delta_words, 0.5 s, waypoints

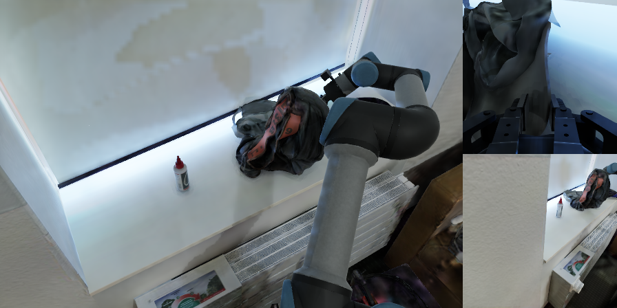R 256 892 1024, -72 68 -12, 29 45 85, 20. Camera 933, -1 73 68, 100 1 0

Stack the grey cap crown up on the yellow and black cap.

R right 18 up 7 away 2 tipaway 0 close 20
